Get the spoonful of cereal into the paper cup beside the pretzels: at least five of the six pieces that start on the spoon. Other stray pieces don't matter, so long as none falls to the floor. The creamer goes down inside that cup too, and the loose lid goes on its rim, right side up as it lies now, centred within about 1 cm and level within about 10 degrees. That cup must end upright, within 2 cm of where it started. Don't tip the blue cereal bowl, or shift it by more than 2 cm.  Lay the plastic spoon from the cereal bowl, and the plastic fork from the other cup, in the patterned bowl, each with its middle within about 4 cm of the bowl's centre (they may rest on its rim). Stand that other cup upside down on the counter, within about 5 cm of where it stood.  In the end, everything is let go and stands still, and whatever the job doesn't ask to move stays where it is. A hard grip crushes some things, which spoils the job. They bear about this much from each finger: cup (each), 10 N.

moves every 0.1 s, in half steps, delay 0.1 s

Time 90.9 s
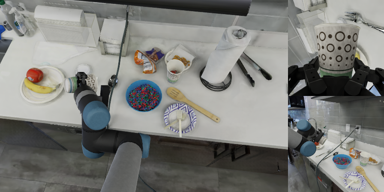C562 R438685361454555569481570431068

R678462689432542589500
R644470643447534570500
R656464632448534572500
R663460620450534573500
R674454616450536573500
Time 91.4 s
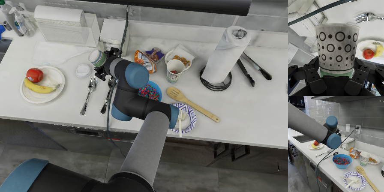C562 R461679387444555562446532422068

R675452606453534573500
R659456588458530564500
R624468564469524550500
R583480541480516533500
R549490522488510521500
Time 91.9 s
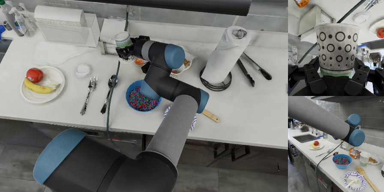C562 R484672401436548560429494430068

R525498510494504511500
R513502506495502506500
R506504502
R503504503
R502504501
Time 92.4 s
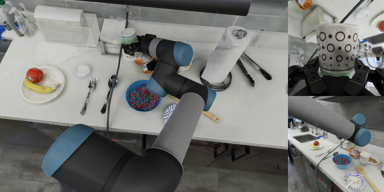C562 R489671403435546560428487432068

hold
hold
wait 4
R498512499
R498524499
R498536499
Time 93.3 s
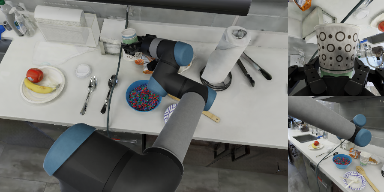C562 R489672404435546560428486432068

R497544497
R497548497
R497552497
R497554497
R497554497
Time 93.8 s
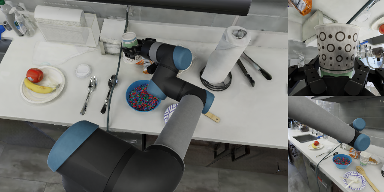C562 R489678403435546560428486432068

R495554496
R495554496
R495554496
R494554498
R494554498
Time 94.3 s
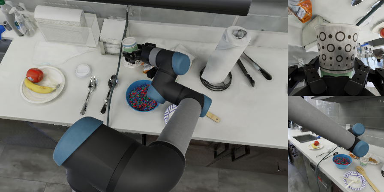C562 R489685403435546560428486432068

R494554498
R494554498
R494554498
R493554499
R493554499
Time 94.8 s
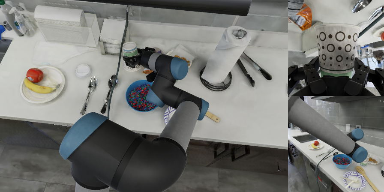C562 R489692403435546560428486432068

R493554499
R491554498
R491554498
R491554498
R490554500
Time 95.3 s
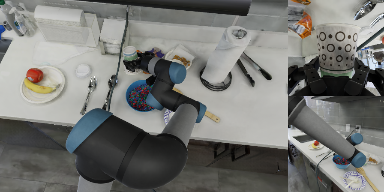C562 R488700403435546560428486432068

R490554500
R490554500
R490554500
R491554498
R491552498
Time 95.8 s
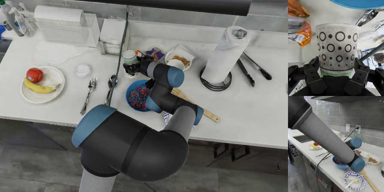C562 R487707403435546560428486432068

R493542499
R493540499
R493538499
R494538498
R494536498
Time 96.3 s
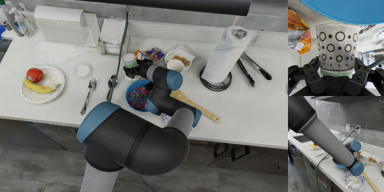C562 R487713404435546560428486432068

R494534498
R494532498
R494528498
R494522498
R494516498
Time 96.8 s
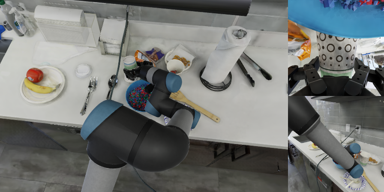C562 R487717404435546560428486432068

R494512498
R494508498
R497506497500500500511
R497502497500500500511
R498500499500500500511
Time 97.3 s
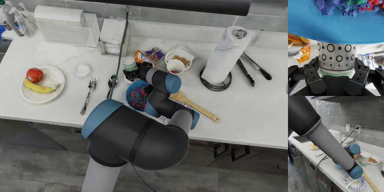C562 R486719403435546560428486432068

R500500500500500500511
R500498500500500500507
hold
hold
hold
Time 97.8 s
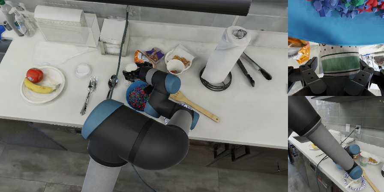C562 R486719403435546560428486432079

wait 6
R507490495
R513480490
R518474484
R524470481
R518476484
R515484489
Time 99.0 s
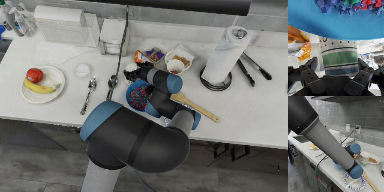C562 R488717402435546560428486432079

R509490492
R505494497
R503498497
hold
R506490492501496496500
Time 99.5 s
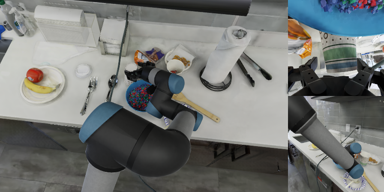C562 R489715401435546560428486432079

R509480486501492493500
R513472482499488489500
R513472482499488489500
R508468481499480479506
R504466483500472472506
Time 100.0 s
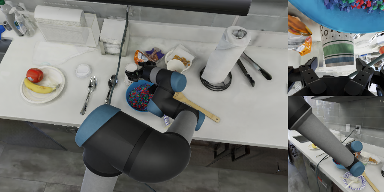C562 R490713399434549557430489429079

R498466483499464463506
R493466486499458457506
R487466487497454456500
R485466487499452455500
R485466487499450455500
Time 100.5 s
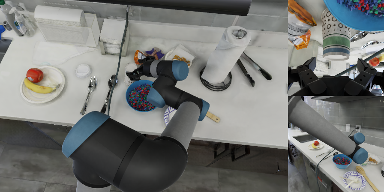C562 R490708396435561545443500418085

R485468487499450455500
R485468487499450455500
R486468489499452455500
R485468490499452455500
R485466490499452455500
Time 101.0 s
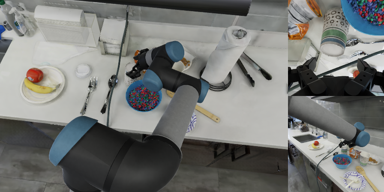C562 R488704394442576529466510406085

R485466490497452453500
R485466490497452453500
R485466490498452452500
R486466491500452453500
R486466491500450453500
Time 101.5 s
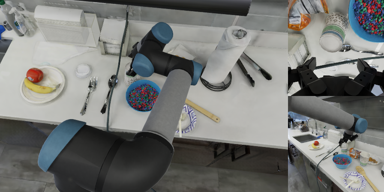C562 R486699392456589515493513401085

R486466491499450455500
R486466491499452455500
R486464491499452455500
R486466491499452455500
R488464493499452455500
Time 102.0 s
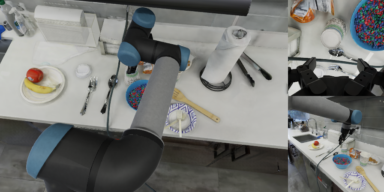C562 R485695390475597505521511403085

R490472497498462465500
R491478498500474474500
R494486501500486484500
R496492502501492493500
R497494503
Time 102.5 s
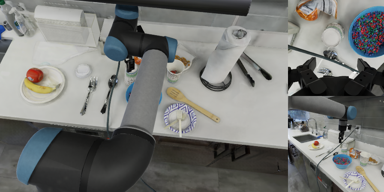C562 R484692389491600501539505408085

R497496503
R497496503
R497498503
hold
hold
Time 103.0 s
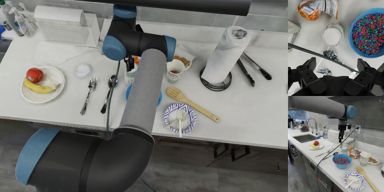C562 R483691389492600502540505409085

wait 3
R469516519498500499500
R389554561498494496500
R278608607496488492500
R293602599496488492500
R332584577498490493500
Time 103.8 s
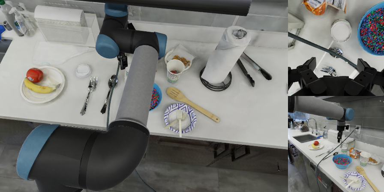C562 R472696396493600501542504409085

R274616575498488490500
R323592553499490492500
R261624553499488492500
R312598536501490493500
R322594526499492494500
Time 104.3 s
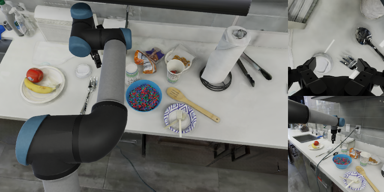C562 R441711407498600500547501412085

R376568514501494496500
R420546509
R455528504
R477516502
R490510502
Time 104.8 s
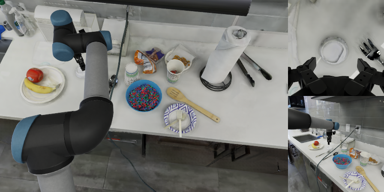C562 R423720409500600500550500413085

R496508502
R499506502
hold
hold
hold
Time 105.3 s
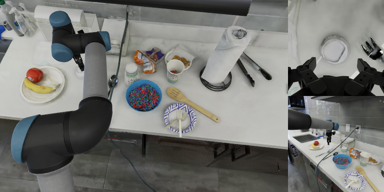C562 R422721409500600500550500414085

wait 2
R500510503
R501522506
R499532507
R499534507
R499538507
R499542507
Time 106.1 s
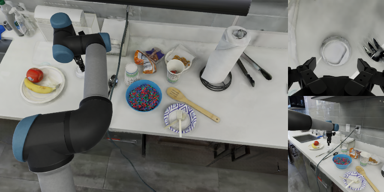C562 R422724410500600500550500414085

R499546507
R499544504
R499546502
R500548500
R500550497
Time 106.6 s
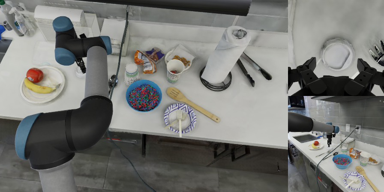C562 R422730412500600501550501414085

R500546497
R500534497
R501524496
R501514496
R501510496
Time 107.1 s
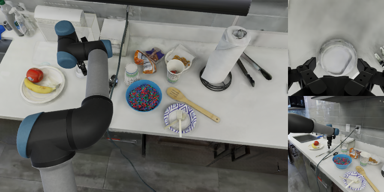C562 R422735412500600501550501414085

R501508496497500500460
R500506497497500500460
R500506497497500500460
hold
R500500500500500500460
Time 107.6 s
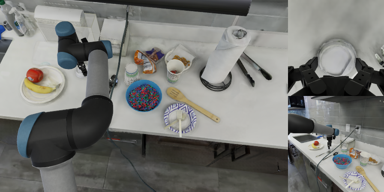C562 R422736411500600500550500414075

R501494498500500500460
R500494500500500500460
R500494500500500500460
R500494500
R500494500
R500494500
R500494500
R500482500
R500472500
R500462500
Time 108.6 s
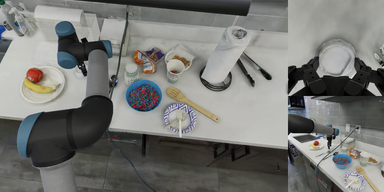C562 R422736411500600499550499414073

R500452503
R500448503
R500446503
R500444503
R500444503
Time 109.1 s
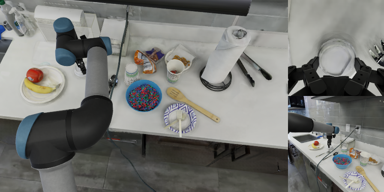C562 R422730411500600499550499414073

R499444504
R499456504
R499468504
R500478503
R500484503
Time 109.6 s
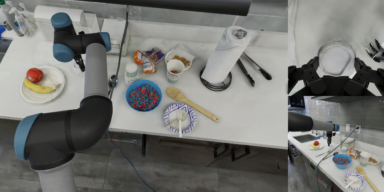C562 R422724411500600499550499414073

R500488503
R500492503
hold
hold
hold
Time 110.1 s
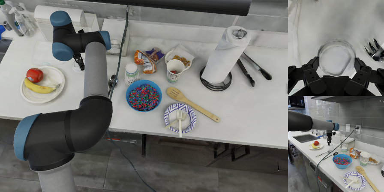C562 R422722411500600500550500414073

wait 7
R522484492500504500490
R577436473500510500490
R651374441500520500490
R715318398500528500490
R687342406500524500490
R703332375500528500490
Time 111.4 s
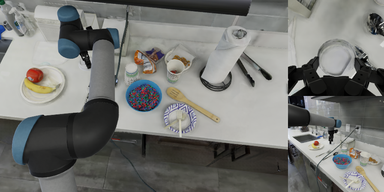C562 R437710406500600500544500410073

R644380401500520500490
R643384387500522500490
R617406397500518500490
R585432420500514500490
R553456445498510499490
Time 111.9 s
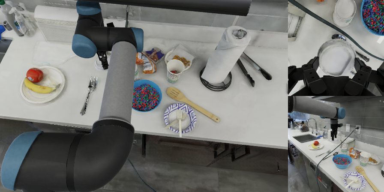C562 R461690391500600500533500406073

R530476467
R514488483
R506494489
R502498494
R501500496
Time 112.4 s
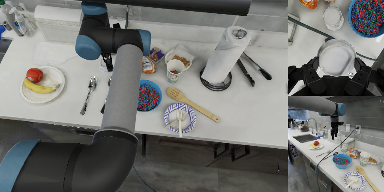C562 R466686386500600500530500405073

hold
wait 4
R536506517502506501490
R630520550502522501490
R757540586502544501490
R739538579500542500490
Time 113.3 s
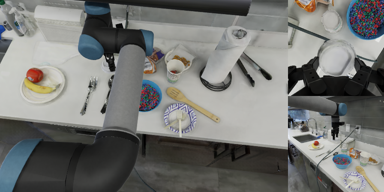C562 R471687387500600500527500404073

R692532560500534500490
R751544558500542500490
R695536540499532502490
R759548538499542502490
R703538525499532502490
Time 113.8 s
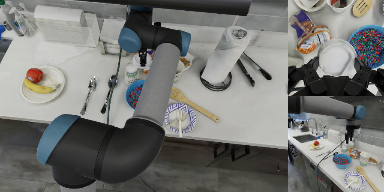C562 R506692397500600500506500400073

R691538518500532500490
R632528510500522500490
R586520506500514500490
R549514504500508500490
R526508503
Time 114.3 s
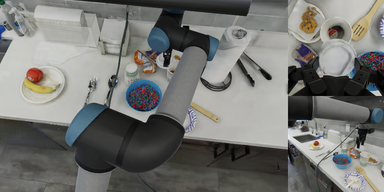C562 R531696399500600500492500400073

R513506503
R507506504
R503504503
R500504503
hold
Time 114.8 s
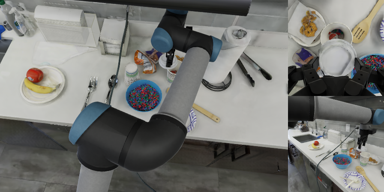C562 R533697399500600500491500400073

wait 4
R508504499
R520508498
R531512497
R534514497
R538518495
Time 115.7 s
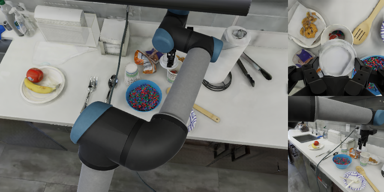C562 R535698399500600500491500400073

R539520496
R541524495
R535522495
R529530496
R521536497
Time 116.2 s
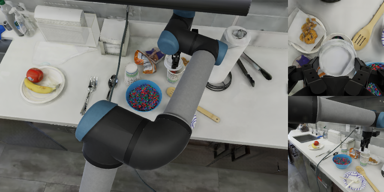C562 R540701399500600500491500400073

R517544496
R511542496
R508534496
R505524497
R504516495
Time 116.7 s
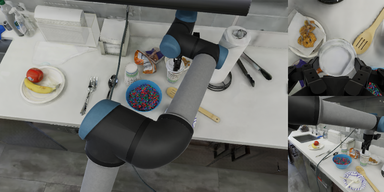C562 R543705399500600500491500400073

R503510497
R501506496499500502514
R500504497500500500512
R500500497500500500512
R500498500500500500512
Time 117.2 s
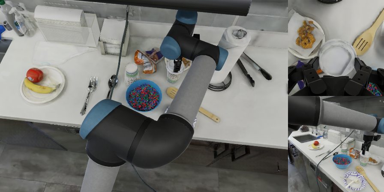C562 R543707399500600500491500400073

R500498500500500500512
R500496500
R500496500
R500496500
R500496500
R499496502
R499496502
R499496502
R499496502
R500484500
R500472500
R500462500
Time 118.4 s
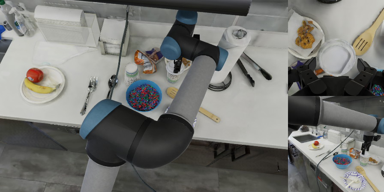C562 R543707398500600500491500400085

R498456499
R498452496
R496450492
R496450489
R496450486
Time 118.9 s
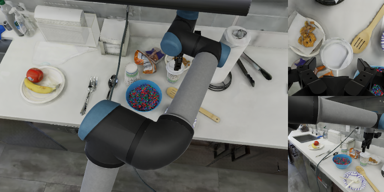C562 R543701398500600500491500400085

R494452482
R494454476
R493456474
R493458471
R491462470
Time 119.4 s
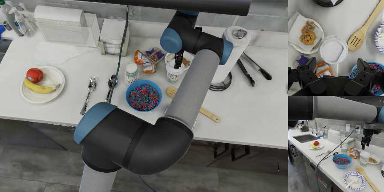C562 R542694395500600500491500400085

R491464467
R490466465
R490466465
R492476472
R495484481
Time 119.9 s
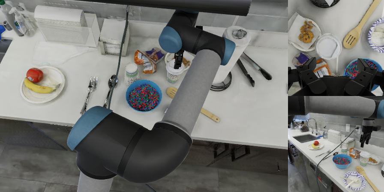C562 R540688391500600500491500400085

R497492487
R499498492
R499500494
R499502494
R500502497
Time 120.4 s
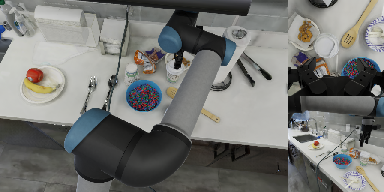C562 R540687389500600500491500400085

hold
hold
hold
hold
hold
